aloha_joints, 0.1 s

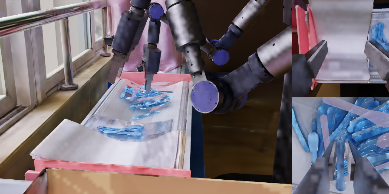R joints 127 -82 -90 -88 9 118 -2, 496 -264 44, 10 3 -99, 31 -95 0, 13. L joints 41 97 -71 -102 -1 133 -35, 516 254 231, 34 -1 -94, -3 -100 0, 54. Camera 316 1157 471, 12 -94 -31, -99 -13 0
[0.713, 1.697, -1.231, -1.787, -0.020, 2.325, -0.613, 0.60, 2.216, -1.439, -1.569, -1.529, 0.164, 2.060, -0.026, 0.15]

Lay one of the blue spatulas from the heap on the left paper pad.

[0.728, 1.709, -1.213, -1.782, -0.058, 2.311, -0.566, 0.48, 2.268, -1.481, -1.533, -1.535, 0.105, 2.148, 0.132, 0.07]
